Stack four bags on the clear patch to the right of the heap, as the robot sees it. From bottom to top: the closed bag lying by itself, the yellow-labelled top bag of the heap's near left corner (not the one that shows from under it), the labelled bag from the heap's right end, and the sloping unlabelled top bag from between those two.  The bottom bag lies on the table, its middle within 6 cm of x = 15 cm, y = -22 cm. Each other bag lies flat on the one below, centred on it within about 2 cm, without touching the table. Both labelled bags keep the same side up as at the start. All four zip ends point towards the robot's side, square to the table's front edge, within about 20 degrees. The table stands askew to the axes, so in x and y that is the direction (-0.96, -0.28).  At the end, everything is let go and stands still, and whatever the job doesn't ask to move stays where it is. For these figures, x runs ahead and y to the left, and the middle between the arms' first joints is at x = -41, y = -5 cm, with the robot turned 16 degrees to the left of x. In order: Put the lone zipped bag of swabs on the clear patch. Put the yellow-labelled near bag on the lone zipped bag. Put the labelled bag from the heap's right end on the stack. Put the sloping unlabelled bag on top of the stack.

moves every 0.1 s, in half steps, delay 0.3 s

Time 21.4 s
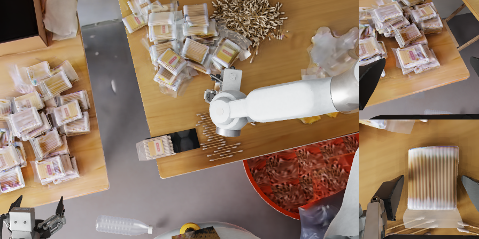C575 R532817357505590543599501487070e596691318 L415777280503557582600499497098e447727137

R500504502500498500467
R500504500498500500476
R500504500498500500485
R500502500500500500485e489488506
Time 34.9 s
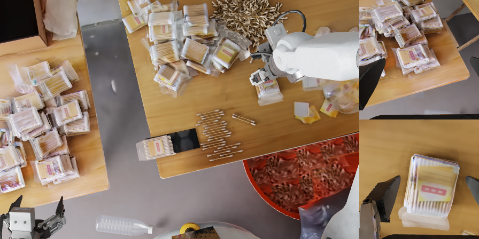C575 R562814369495599516593498537079e591661317 L415777280503557582600499497098e447727137

R489448506497456497500
R479452514495438497500
R475458521495430495500
R474468525497428495500e441480508
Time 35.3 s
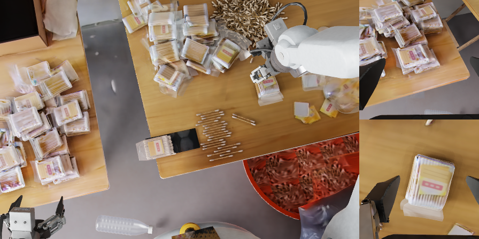C575 R560806369494599515588498548080e591656316 L415777280503557582600499497098e447727137

R472474527499428496500e441488509
R476480527499426494500
R471484528499424494500
R470490526500424492500
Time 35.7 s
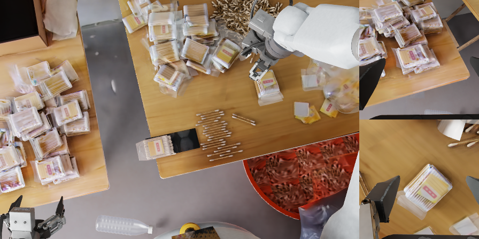C575 R553799372490599507553499585080e582651316 L415777280503557582600499497098e447727137

R472492525500426492500
R470490524501426494500e477520509
R470490526501426494500e488520508
R459490526501430496500
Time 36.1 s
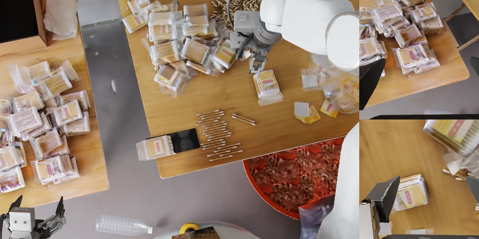C575 R545796376493600501499499600080e571652318 L415777280503557582600499497098e447727137

R457488527503430495500
R459488526505436497500e483514504
R466490525505444497500e497518505
R467492519502460500500
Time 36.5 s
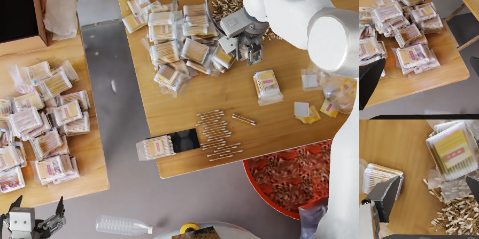C575 R538794380497600499448499585080e566655320 L415777280503557582600499497098e447727137

R468492517500470500500
R481494512500486498500
R494498507e508506502
Re516504501
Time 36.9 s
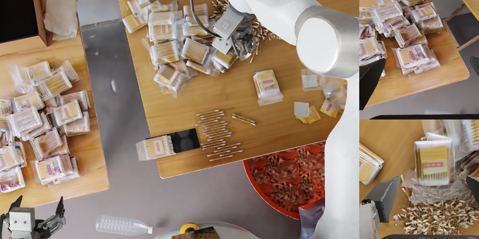C575 R531792383499600500421499561080e563657321 L415777280503557582600499497098e447727137

hold
hold
hold
hold
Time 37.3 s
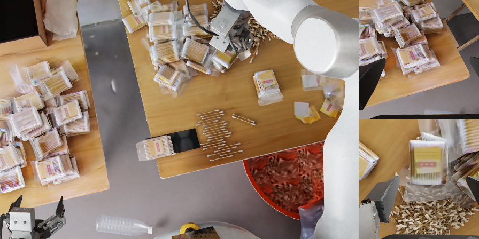C575 R530792384500600501418500557080e562659321 L415777280503557582600499497098e447727137

R502524500500498502500
R504548501
R505566497
R504568499498498502500e516562512
R500554500e520556511
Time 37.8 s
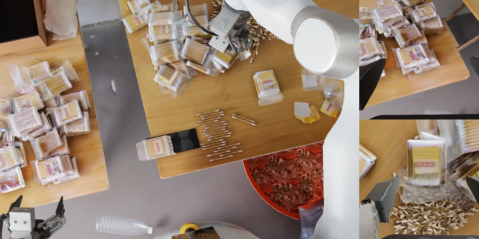C575 R529795385499600501418499557080e563661322 L415777280503557582600499497098e447727137

R496540499
R495516503
R497504503
R495498503
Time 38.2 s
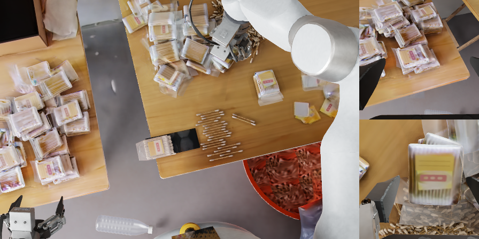C575 R531807384499600499417499556080e564671324 L415777280503557582600499497098e447727137

R496500501
hold
hold
hold
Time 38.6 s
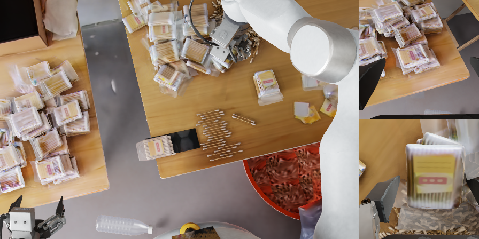C575 R530808384499600499417499556080e564673324 L415777280503557582600499497098e447727137

R500500500500500500463
R500498500500500500463
R500498500500500500472
R500498500500500500483
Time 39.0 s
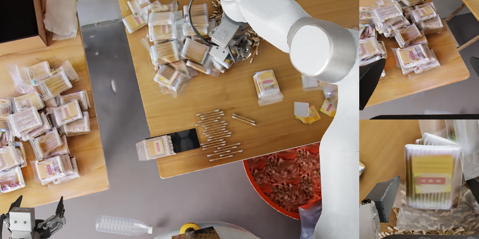C575 R530808384499600500417499556076e564673324 L415777280503557582600499497098e447727137

R500498500500500500483e518504500
R500496500500500500483e522506501
R504482493
R510466490
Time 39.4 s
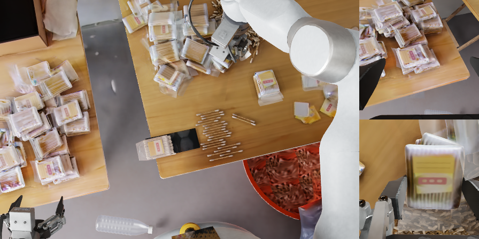C575 R530808385499600500417499556061e564672324 L415777280503557582600499497098e447727137

R525450487
R537446480
R528466484
R510488494e524492495
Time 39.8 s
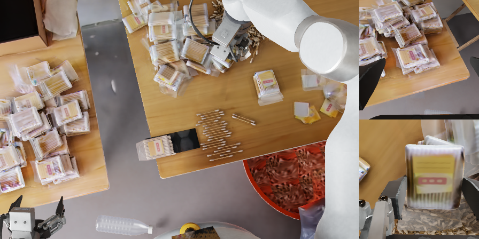C575 R531803383498600499417499556061e568670323 L415777280503557582600499497098e447727137

Re515506499
hold
hold
hold
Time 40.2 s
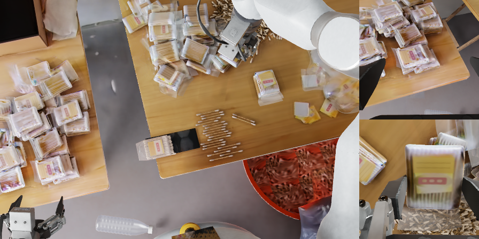C575 R535798381498600500417499556061e573664322 L415777280503557582600499497098e447727137

hold
hold
hold
R508500493500512500490
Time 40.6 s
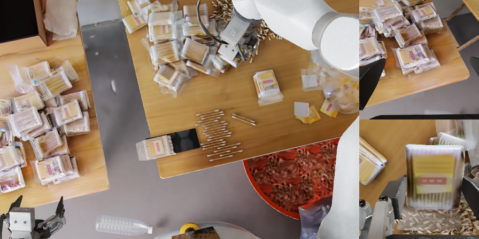C575 R535798381498600500417499556061e574664322 L415777280503557582600499497098e447727137

R517502487500526500490
R522500482500542500490
R525500481500550500490
R525500479498562502490
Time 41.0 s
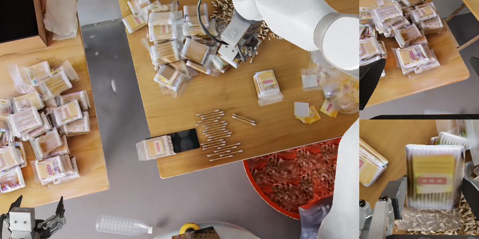C575 R536798380499600500421499561061e576664322 L415777280503557582600499497098e447727137

R527500477498570502490
R527500479500574500490
R523500480500576500490
R521500480500576502490e552512487
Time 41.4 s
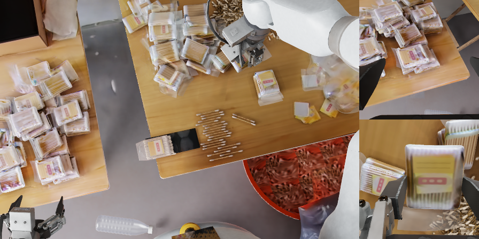C575 R542799377499600500452500588061e582663320 L415777280503557582600499497098e447727137

R520500484500576502490e552512485
R519502480500576502490
R519504480500576502490
R521504480500574502490
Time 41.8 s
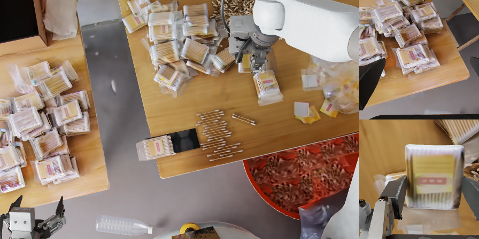C575 R549799374499600500507500600061e591664318 L415777280503557582600499497098e447727137

R532502485500572498490
R538504486501570496490
R539508482500568498490
R533512481500562500490
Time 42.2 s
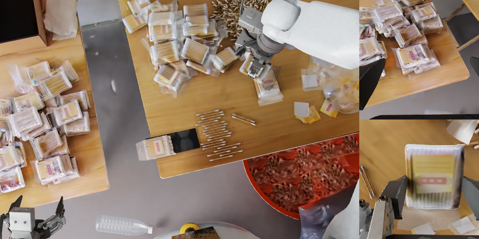C575 R552800370496600501559502581061e596663316 L415777280503557582600499497098e447727137

R528514484500558500490e492486498
R521520488500550500490e476486505
R526522493501540496490
R522530495500526498490
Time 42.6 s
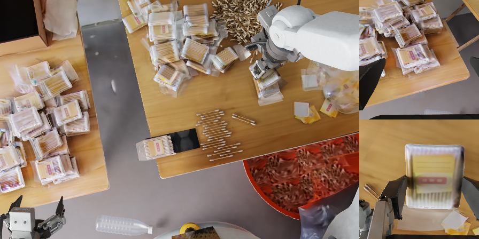C575 R559802366497600502590502544061e596660315 L415777280503557582600499497098e447727137

R514538493500512498490
R509534498
R505524503
R503510507
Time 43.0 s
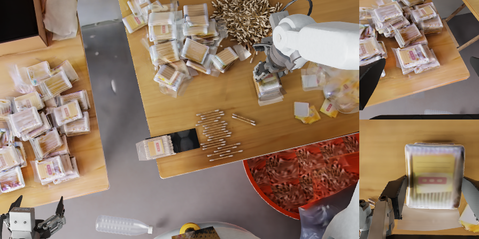C575 R562807364497600502598502521061e594659316 L415777280503557582600499497098e447727137

R499502506
R499500506
R499500506
R499498504
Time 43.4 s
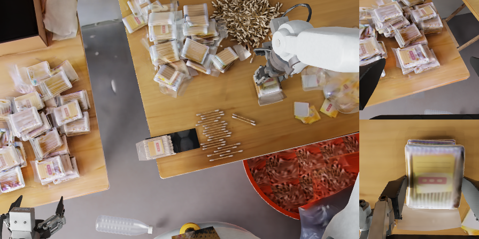C575 R564812364498600502598501519061e593663317 L415777280503557582600499497098e447727137

R499498504
R499498504
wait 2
R502498502500500500515
R502498502500500500515
R500498502500500500513
R500496498500500500505
R498478498
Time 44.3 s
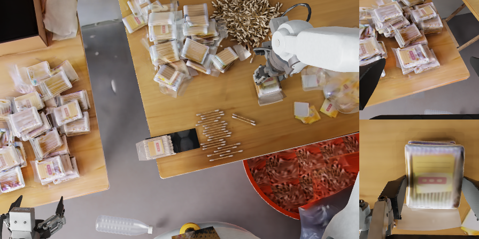C575 R564812364498600503598501519066e593662317 L415777280503557582600499497098e447727137

R498460498
R481436504507486497500
R463422508513472495500
R420428517526452493500
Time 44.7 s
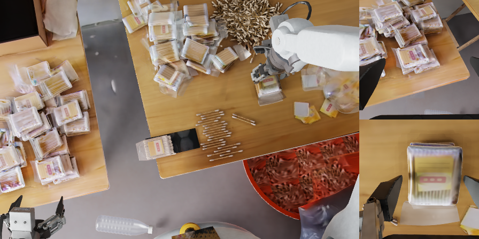C575 R563808365498600503598501519074e593660316 L415777280503557582600499497098e447727137

R394442524534438493500
R378460516535430498500
R384472517536430502500
R386484516535434508500
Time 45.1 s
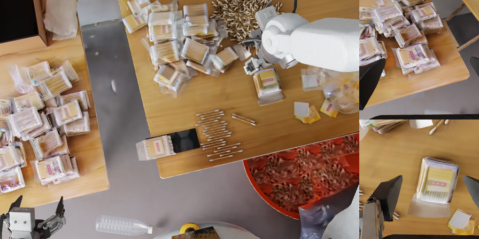C575 R553794370500598518590492542074e591650313 L415777280503557582600499497098e447727137

R382488517533434509500
R394498516526446510500
R407506514521456509500
R431508514513472507500
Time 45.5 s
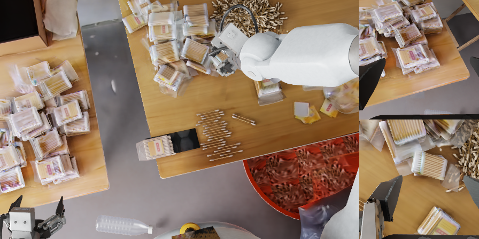C575 R527787377483589541560476576074e584647314 L415777280503557582600499497098e447727137

R446506513507482506500e491526512
R472504508503492503500e503520507
R491504502
R504504501
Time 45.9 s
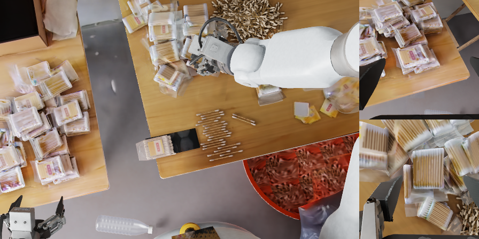C575 R509786380466582546539468586074e579650317 L415777280503557582600499497098e447727137

R504504499
R502502498
hold
hold
hold
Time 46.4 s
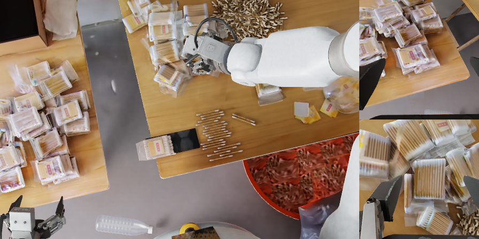C575 R507787381464581546538468587074e579653318 L415777280503557582600499497098e447727137

R500524508
R500546516
R501560523498500498500
R503560525
R501548523
R502536517
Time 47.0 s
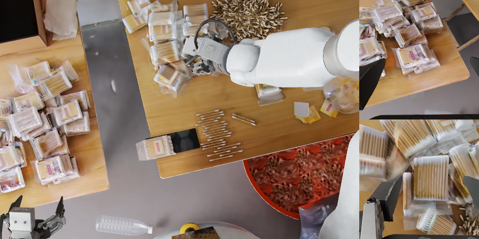C575 R507793382464581546538468587074e578657319 L415777280503557582600499497098e447727137

R500516508e505522505
R499506504e508510502
hold
hold
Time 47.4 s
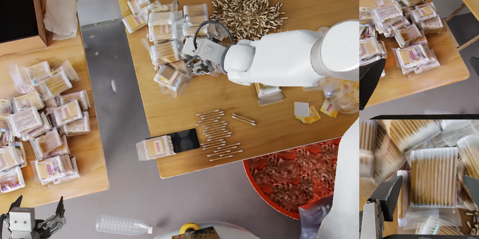C575 R508801386465582545537468587074e575664322 L415777280503557582600499497098e447727137

hold
hold
R498498500500500500460
R498496500500500500460
R498496500500500500467
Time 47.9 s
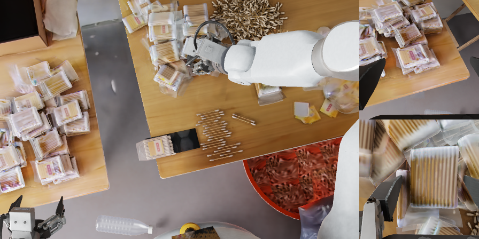C575 R508802386465582546537468587074e576665322 L415777280503557582600499497098e447727137

R500498500500500500482
R500498500500500500483
R500496500500500500483
R501478494
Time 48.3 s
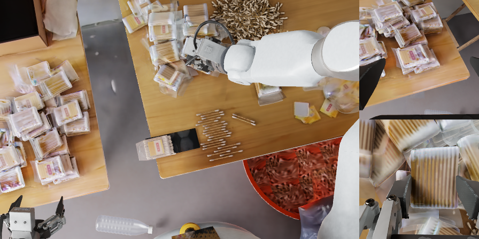C575 R508802386465582546537468587050e576665322 L415777280503557582600499497098e447727137

R505462487
R525452489
R545452491
R538472494
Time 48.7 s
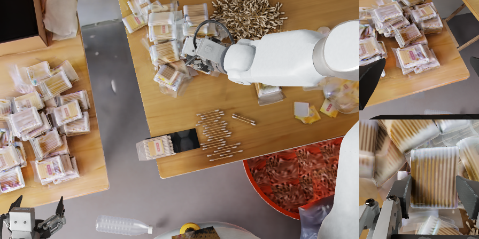C575 R507799385465582545537468587050e577663321 L415777280503557582600499497098e447727137

R515492495e522496495
R501504494e510506500
hold
hold
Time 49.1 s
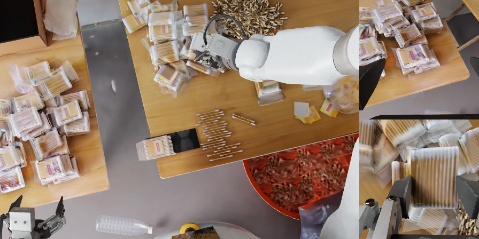C575 R513791384465582546538467587050e582656318 L415777280503557582600499497098e447727137

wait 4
R520500494498506500490
R538502488496514501490
R564504477491528502490
R583504469487538503490
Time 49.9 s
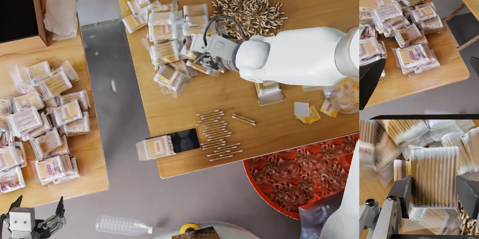C575 R513792384465582546538468587050e584657318 L415777280503557582600499497098e447727137

R599506458482552508490
R606506456479564512490e596514464
R602506455479564514490e599522458
R589502460482560517490
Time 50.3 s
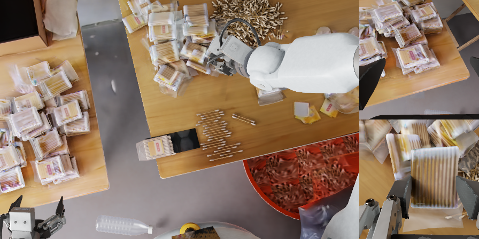C575 R528793379473584547558475578050e593657315 L415777280503557582600499497098e447727137

R584506463486552515490
R579506468491546514490
R567522474492536510490
R554536477494528509490
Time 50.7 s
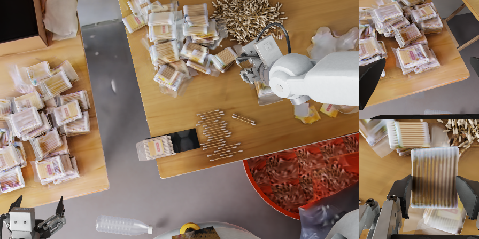C575 R549795371485589543588491547050e611660307 L415777280503557582600499497098e447727137

R534542487497516505490e518532494
R522544493498508500490
R506532501
R501522504
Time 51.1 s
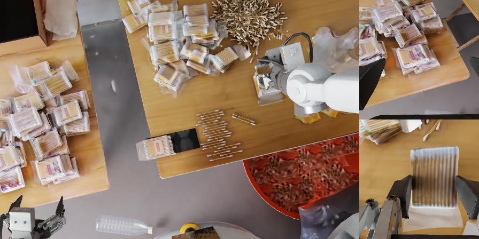C575 R561800365488590542597500526050e620664302 L415777280503557582600499497098e447727137

R501512504
R499504504
R499498504
R499498504
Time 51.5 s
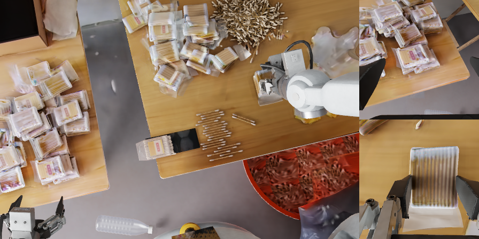C575 R563806364490590542597500524050e619668303 L415777280503557582600499497098e447727137

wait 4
R500498502500500500528
R500498502500500500528
R500498500500500500523
R500496500500500500508
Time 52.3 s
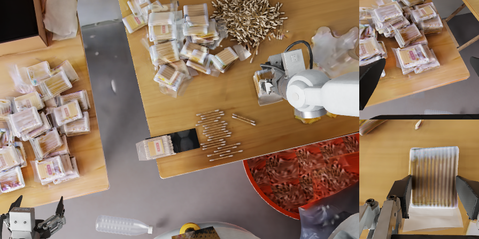C575 R563806365490590542597500524052e619668303 L415777280503557582600499497098e447727137

R501474496
R501452494
R505428477
R509414459
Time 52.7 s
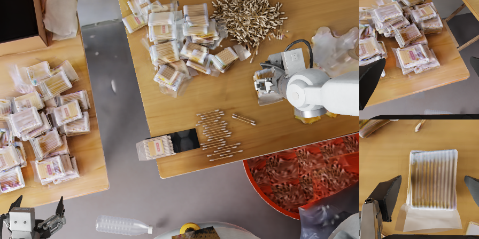C575 R563805365490590542597500524076e620667302 L415777280503557582600499497098e447727137

R507424450
R504440454e553496434
R503470470e534504458
R497490487
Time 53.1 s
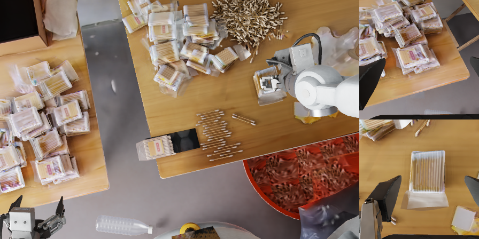C575 R565790361490590542597500524077e627662294 L415777280503557582600499497098e447727137

R498498498
hold
hold
hold
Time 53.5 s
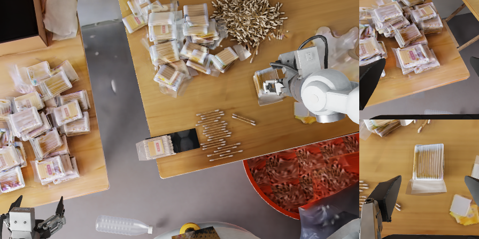C575 R565785357490590542597500524077e632661287 L415777280503557582600499497098e447727137

hold
hold
hold
hold
